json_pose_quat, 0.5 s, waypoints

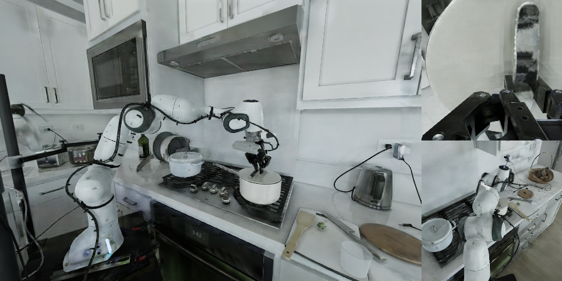R 668 -326 183, 24 3 -97, -7 100 1, 23. Camera 61 -819 459, 54 83 -16, 84 -55 -1
{"arm": {"position": [0.668, -0.326, 0.183], "rotation": [0.120, -0.035, 0.992, 0.011], "gripper": 0.023}}

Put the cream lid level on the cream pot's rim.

{"arm": {"position": [0.668, -0.326, 0.179], "rotation": [0.128, -0.038, 0.991, 0.006], "gripper": 0.000}}
